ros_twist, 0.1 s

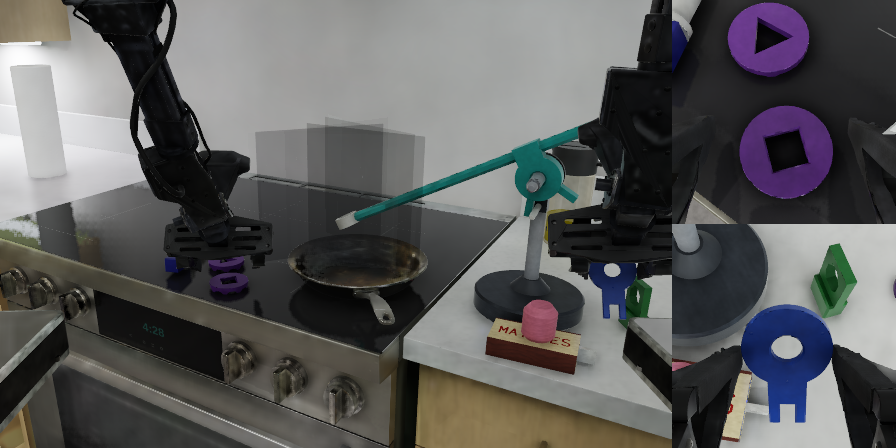R 344 -314 121, 72 -29 -64, -29 -95 10, 51. L 552 175 39, 78 4 -63, 5 -100 0, 77. Camera -290 7 397, 94 0 -33, 0 -100 0

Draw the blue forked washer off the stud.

right_twist: {linear: {x: -0.003, y: -0.204, z: -0.125}, angular: {x: 0.39, y: 1.28, z: 0.22}}
right_gripper: {position: 0.039}
left_twist: {linear: {x: 0.000, y: 0.000, z: 0.000}, angular: {x: 0.00, y: 0.00, z: 0.00}}
left_gripper: {position: 0.078}
